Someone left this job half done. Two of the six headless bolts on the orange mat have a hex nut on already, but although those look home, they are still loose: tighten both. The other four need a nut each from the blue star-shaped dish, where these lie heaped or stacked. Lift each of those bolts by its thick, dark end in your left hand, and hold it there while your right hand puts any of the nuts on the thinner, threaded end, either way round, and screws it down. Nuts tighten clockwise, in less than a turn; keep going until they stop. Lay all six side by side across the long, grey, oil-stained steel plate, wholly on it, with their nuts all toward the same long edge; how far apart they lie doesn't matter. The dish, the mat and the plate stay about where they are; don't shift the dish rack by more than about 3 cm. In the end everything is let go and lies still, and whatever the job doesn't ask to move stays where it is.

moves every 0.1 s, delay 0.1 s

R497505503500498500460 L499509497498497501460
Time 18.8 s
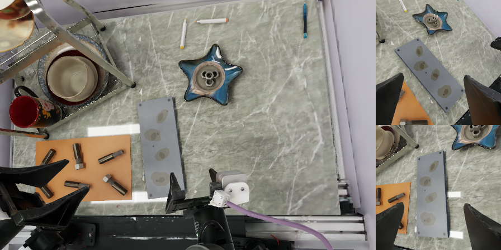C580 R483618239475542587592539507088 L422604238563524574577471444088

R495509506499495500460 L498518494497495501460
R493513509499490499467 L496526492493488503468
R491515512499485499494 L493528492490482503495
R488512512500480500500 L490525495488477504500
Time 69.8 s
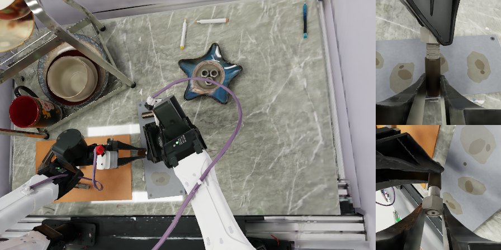C580 R448653247428570497567570525025 L441659246596527503504498400020

R496506500464531500490 L499503500
R496506500464531500490 L499503501
R496507500464531501490 L499503501
R500500500500500500490 L499503502
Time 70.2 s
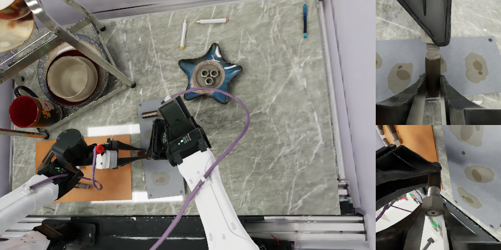C580 R448653246429570496570570488025 L441659246596527502504495400020

R500500500500500500490 L500502502
R500499500504497500490 L500502503503499501490
L500501503
L499501503
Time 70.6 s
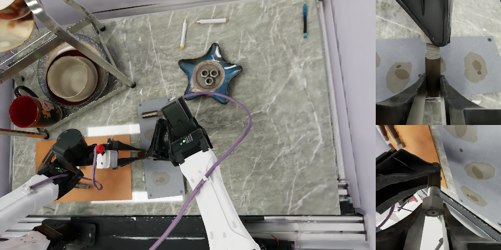C580 R448653246428570496569570481025 L441660245596528502504494400020

L499501503
L500501502
hold
hold
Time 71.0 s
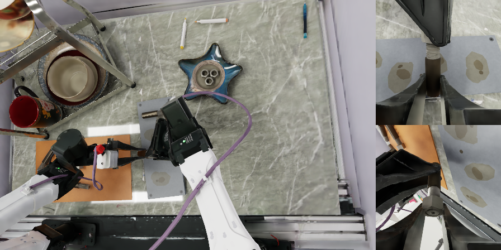C580 R448653247428570497569570481025 L441660246596528503504496400020

hold
hold
R500499499500499500520
R500499499500499500520
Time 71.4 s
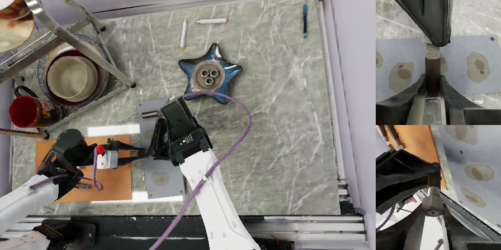C580 R448653247428570497569570482025 L441660246596528503504497400020

R500499499499499500519
L500499496
R503503502 L501498494498503498490
R503504503 L501498494498503498490
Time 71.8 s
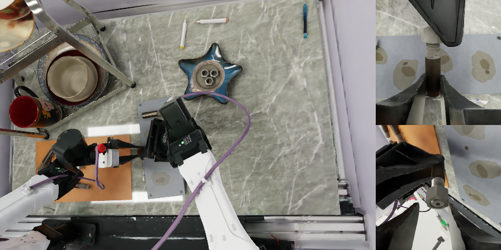C580 R447652246427569495568571483044 L441661248595530507508498400020

R503505503 L502498494498503498490
R510498503 L501498494499503498490
R516492503 L501498495499503498490
R527488511503500495500 L501497500499502500490
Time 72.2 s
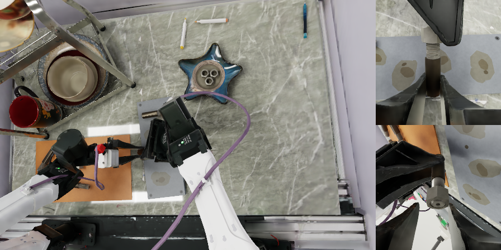C580 R447651245428569495569571483044 L441660247596529505506498400020

R535486520507498493500 L502497505499501502490
R533487520508497492500 L502497507
R533496523510495488500 L503496511500499507490
R534507524510494484500 L502498513500499511490
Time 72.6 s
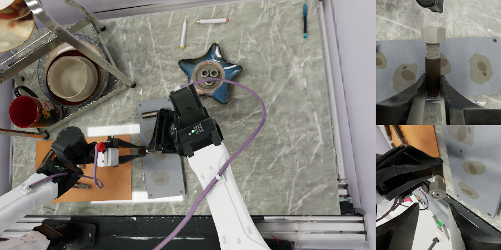C580 R455645252430571500571570489044 L442659248596529504505497400020

R528513519507495485500 L500500511499498511490
R530521524508495483500 L499501514500497514490
R533526526508495481500 L497504514499496517490
R527524523506496483500 L497504512499496516490
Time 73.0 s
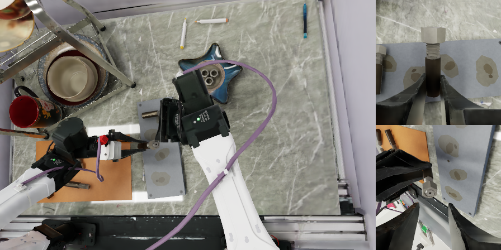C580 R461643260437577505577563502044 L443656252593535503505497400020

R529523529509495482500 L498503516500496518490
R532523531510495481500 L496507516498495521490
R527522526508496484500 L495510513498496520490
R530523530509496483500 L495513516497496522490
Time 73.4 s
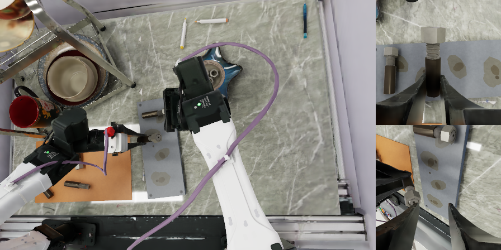C580 R466645269446583512584552514044 L445652257589546505507499400020

R533524531510495481500 L493519517496495525490
R527521528508496484500 L492520514496496523490
R530522531510496483500 L492522515497496524490
R532522533510496481500 L490524514497496526490
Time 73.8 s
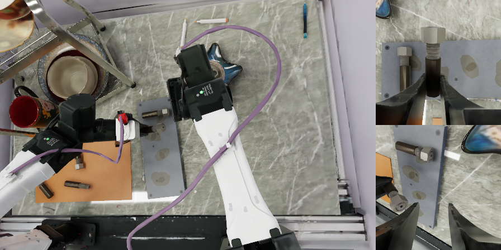C580 R472648277455587519588540524044 L446652264581558507509499400020

R528520529509497484500 L490522512497496523490
R530521534510497483500 L490527509498496523490
R533523536511496482500 L487531504498496524490
R528520533511497484500 L487528503498497521490
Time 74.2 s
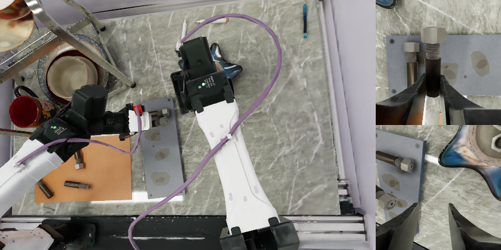C580 R478650285464590526591527532044 L446656268571570507511499401020

R529522537512497484500 L488529502499497518490
R528521536512497484500 L487529500499497515490
R527521537512497485500 L488526500499498513490
R525523534510498488500 L489525500499498511490
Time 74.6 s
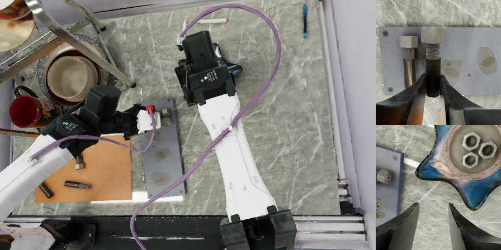C580 R483653292473590534591513539044 L446661268562578507513499401020

R522523529508500490500 L490523499499499509490
R519521526506501493500 L490519499500499508490
R516520523505501494500 L491517499500499507490
R514519521504502495500 L491518499500499507490
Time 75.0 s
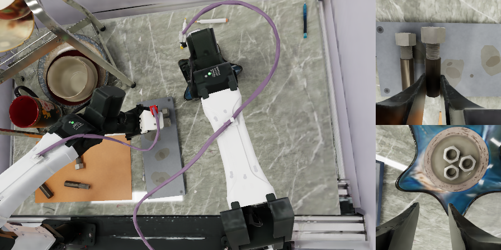C580 R487657298478590538590504543044 L445664268560580507513498401020

R513517518504502495500 L491518499500499506490
R511517515503502496500 L491520498500499506490
R510518513503503496500 L491522498500499506490
R509520511502503497500 L491523497499499507490
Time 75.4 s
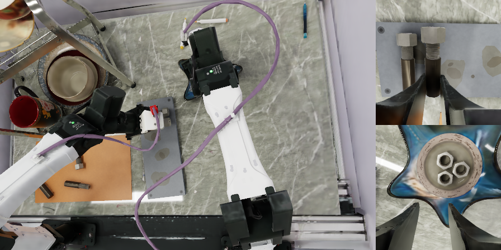C580 R488659301479589540590502544044 L446665268560580507514499401020

R509522509502503497500 L491522498500499507490
R509522507500503497500 L491520498500499507490
R510522505499503497500 L491519498500499506490
R510519505499504497500 L491517498499499506490
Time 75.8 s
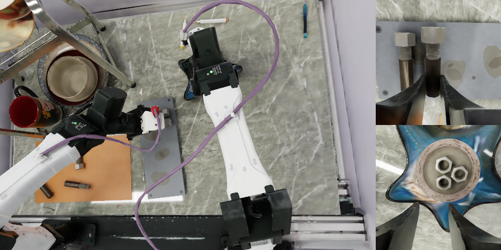C580 R488659302478588541590501544044 L446666268559580507514499401020

R510518505500504497500 L491517498499499506490
R509517505500504497500 L491516498499499506490
R509517505500503497500 L491515498499499506490
R508516503499503497500 L493511498499500505490
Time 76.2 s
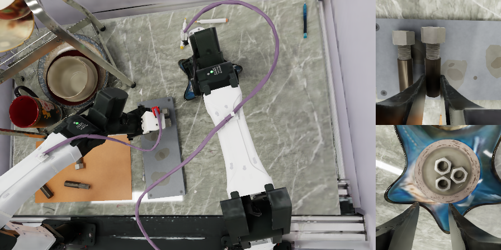C580 R488660303479588542590501544044 L445668268558581507514499401020

R506513501499503498500 L496505499
R503507500 L498501499
L498500499
R499497501 L498500499
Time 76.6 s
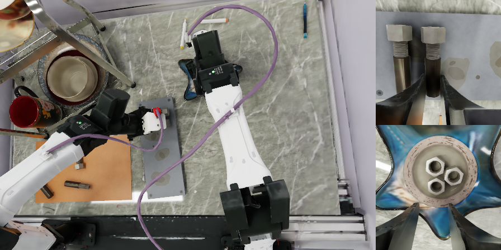C580 R490665303482589541591499542044 L444670268556583507515499401020

R498496501 L498500498
R498497500 L498500498
R498497499 L498500499
R499497499 L498500499
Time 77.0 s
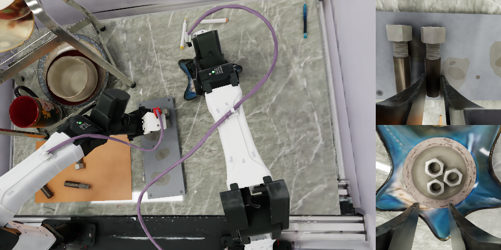C580 R490665303482589542591499542044 L444670268556583507514499401020

R499497499 L498500499
R499497499 L498500498
R499497499 L498500498
R499497500 L498500499
R500497500 L498500499
R500497500 L498500499
R500497500 L498500499
R500497500 L498500499
R500497500 L498500499
R500498500 L498500499
R500498500 L499499499
R500497500 L499498500
R500497500 L499498499
R500498500 L500498500
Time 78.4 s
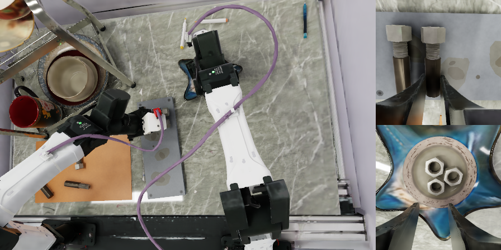C580 R490665303482589541591499541044 L444670268556583507514499401020

R500497501 L499498500
R500497501 L499498500
R500497501 L499498500499499500519
R499498501 L500497500499499500519
R500498501 L499498500499499500518
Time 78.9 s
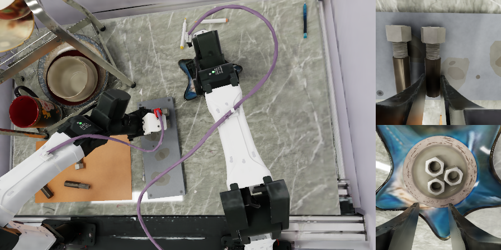C580 R490665303482589541591499541044 L444670268555583507513500401028

R500498501 L500498500
R500498501
R500498501
R500498501
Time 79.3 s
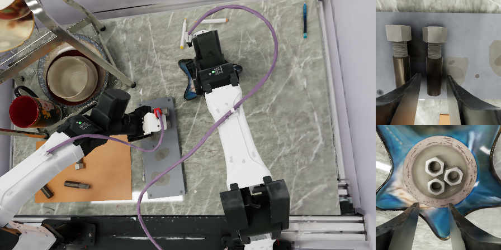C580 R490665303482589541591499541044 L444670268555583507513499401038

R500498501 L500497500
L500496500
L498488500
L497480499
L492465498500500500507
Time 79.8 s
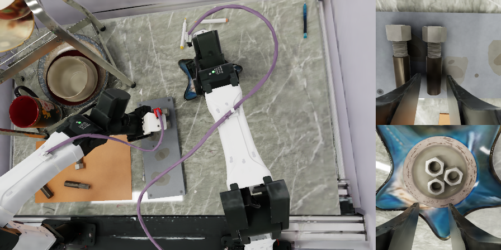C580 R490665303482589541591499541044 L444669267555583506513499401038

L489452496501500499507
L478451489501501499505
L467455483502502499500
L459465478501503500500
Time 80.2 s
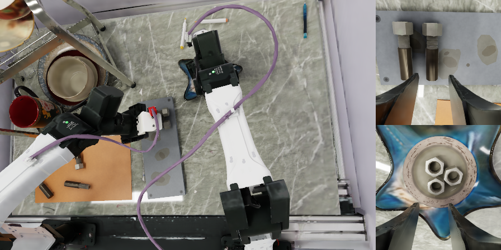C580 R490665303482589541591499541044 L441660266554584506514499401045

L467483479499504500500
L467496474497505501500
L466504471496506501500
L459506465496507501500
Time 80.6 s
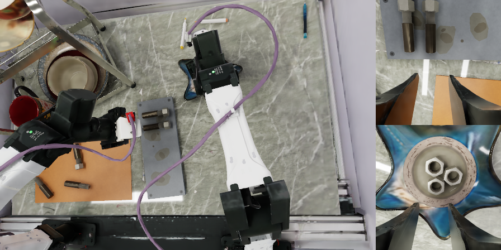C580 R490664303482589542591499541044 L432652262554584508512501401045

L468499473498506499500
L469497475499506498500
L469499473499507498500
L462505467498507499500
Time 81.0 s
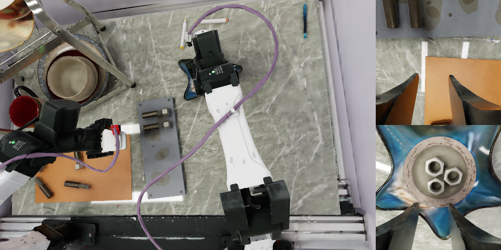C580 R490664303482589542591499541044 L422652256552585505509500400045

L470505472497506499500
L471503472498506499500
L471504471498507499500
L463507464497507499500
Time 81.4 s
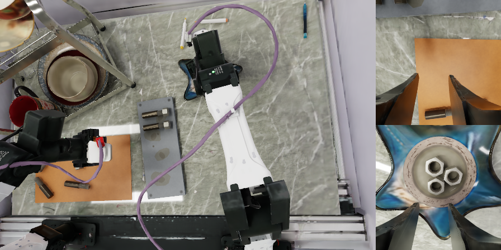C580 R490664303482589542591499541044 L412652249551586503506500400045

L470505470497506499500
L471504470497507498500
L471506469497508498500
L464509463495508499500
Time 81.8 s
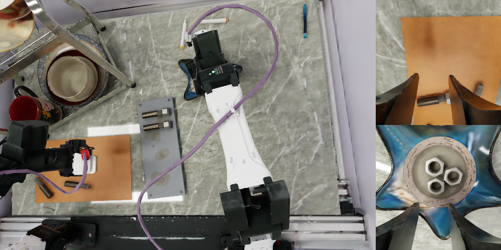C580 R490664303482589542591499541044 L402653243550586502502501400045

L473507467496506499500
L474506467496507498500
L473507465496508498500
L465509462495507499500
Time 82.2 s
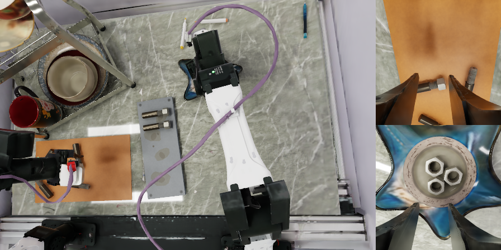C580 R490664303482589542591499541044 L393653237549587500499501400045

L474508466495507498500
L475510465495508498500
L475512465495508498500
L472514463495507499500
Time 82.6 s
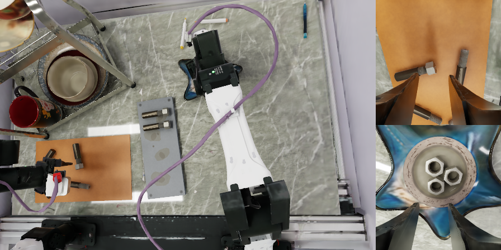C580 R490664303482589542591499541044 L383655231549587499496501400045

L478511466495507499500
L484514470496507499500
L489516474496506499500
L491519475495505499500
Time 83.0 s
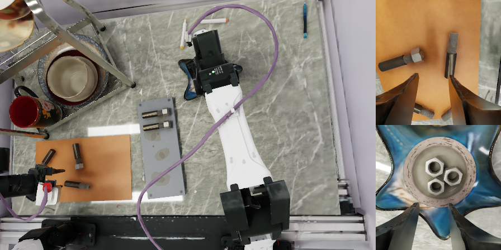C580 R490664303482589542591499541044 L376657225549587497493501400045

L493516478495504499500
L494514481496503499500
L496513483496502499500
L498514485496502499500
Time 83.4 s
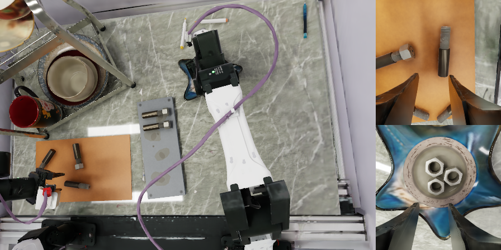C580 R490664303482589542591499541044 L373660222549587495491500400045

L500515487496502499500
L501516489496501499500
L501515489496501499500
L501513489496500498500
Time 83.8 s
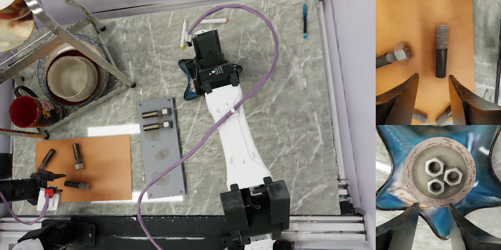C580 R490664303482589542591499541044 L372662221548587495489500401045

L501510489496500498500
L501509489496500498500
L502508488496500498500
L502508488496500498500
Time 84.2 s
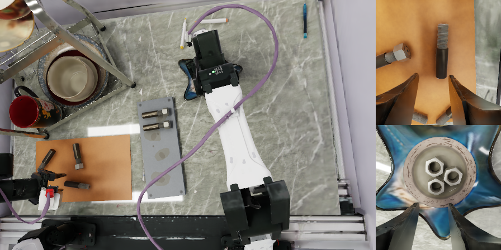C580 R490664303482589542591499541044 L372663222548587495489500401045

L502507489496500498500
L502504494
L502501498
hold
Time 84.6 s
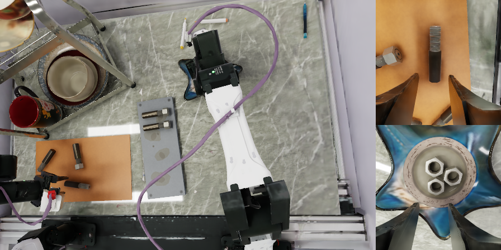C580 R490664303482589542591499541044 L372665219549587492489497401045

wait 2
R500507502500500500495 L501507499
R500515504500500500495 L501515498499501500500
R499519504 L501520499
R499524503 L500520502
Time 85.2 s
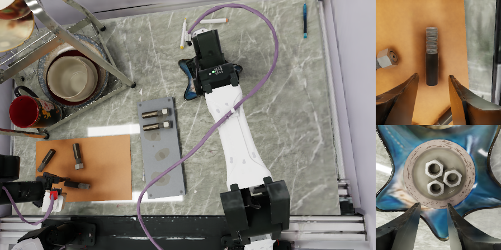C580 R490664304482588543591499541040 L373668217550586490489495401045

R499528500 L499515505
R500533498496500500500 L499512506504501501500
R500536496494500500500 L499510506503501501500
R501538495494500500500 L499509505
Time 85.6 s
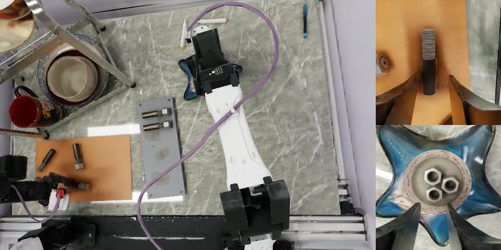C580 R490664307481586547591498541040 L373672217550586490489494401045

R500539494493500499500 L499506505
R500540494493500499500 L499504504
R500537493493500499500 L499502504
R501535493493500499500 L499502504
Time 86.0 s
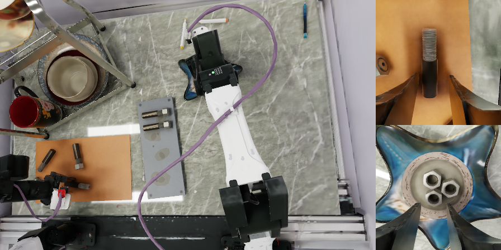C580 R489666307481586547591498541040 L373674217550586490489495401045

R501532492493500499500 L499502504
R501531492493500499500 L500502504
R500528493493500499500 L499502504502500501460
R500525494493500499500 L499502504502500501460
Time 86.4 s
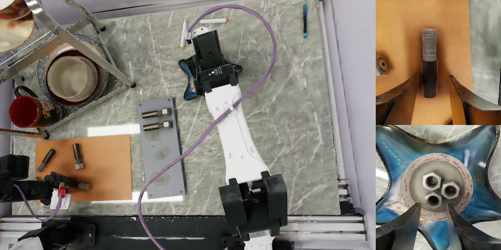C580 R489667308481586547591498541040 L373674217550586490489495401039

R501522495494500499500 L499502502501500501468
R501514496495500500500 L500501501500500501481
R501510497496500500500 L500502501500500501481
R500511496496500500500 L499502501501500501481
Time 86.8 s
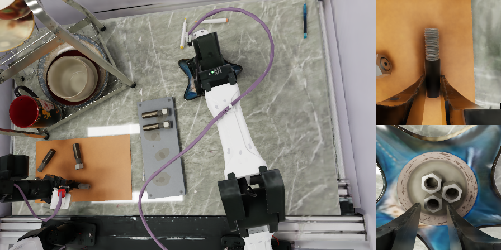C580 R489670307481587545591498541040 L373674218550586491489496401020

R500513495496500500500 L499502501
R500513494495500500500 L499501501
R500513494495500500500
R500511494496500500500
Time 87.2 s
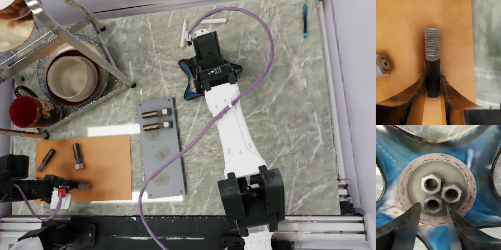C580 R489670308481587545591498541040 L373674218550586491489496401020

R500511494496500500500
R500511494497500500500 L499501501
R500510495497500500500
R500510495497500500500
R501504492495500500500 L499502501
R501498489494500500500 L499501501
R501499489494500500500 L499501501
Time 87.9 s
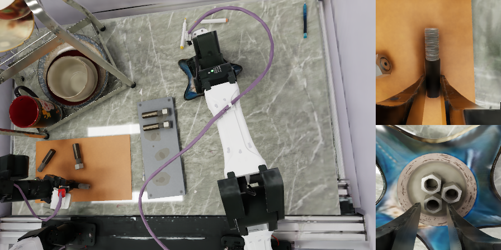C580 R489670308481588544591498541039 L373674218550586491489496401020

R502499488495500500500
R501501493
R501502497
hold
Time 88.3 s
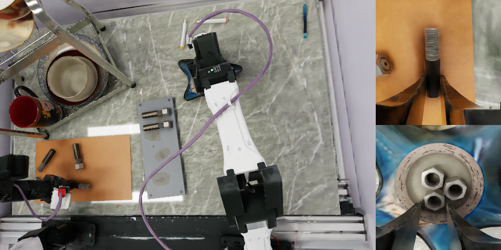C580 R490672305482590539591500542039 L373674218550586491489496401020

R501501500
R500503500 L499501501
R500503500
R500503500
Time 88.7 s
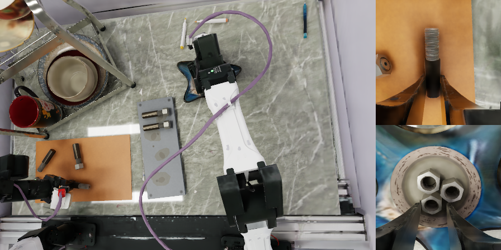C580 R490674305482590540591500542039 L373674218550586491489496401020

hold
R500501500
R500501501
R499499502
R499497504 L499501501
R499497503
R499497504
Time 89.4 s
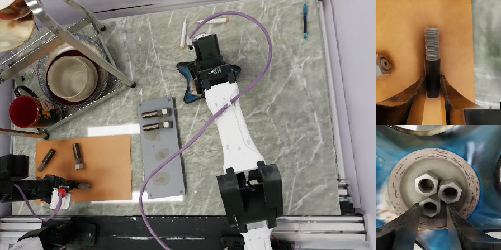C580 R490674305482590540591500542039 L373674218550586491489496401020

R499497503
R499497503
R499497503
R499497503
R499497503
R499497503
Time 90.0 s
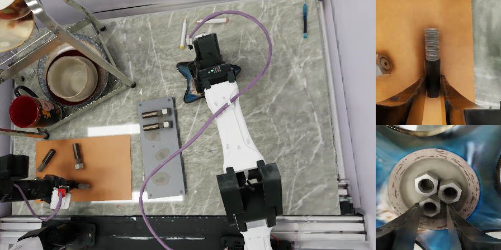C580 R490674305482590539591500542039 L373674218550586491489496401020

R499497502
R499497502
R500497502
R500495502501501500461 L499489508509500500490
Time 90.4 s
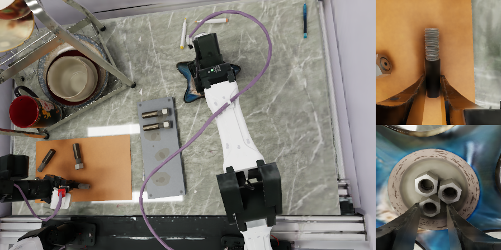C580 R490674305482590539591500541039 L373674218550586491489496401020

R500493501501500500461 L500476516518500500490
R499493501501500500474 L501462516517500499490
R500493501501500500475 L503450513513500498490
R500494501501500500475 L505457506505500496490
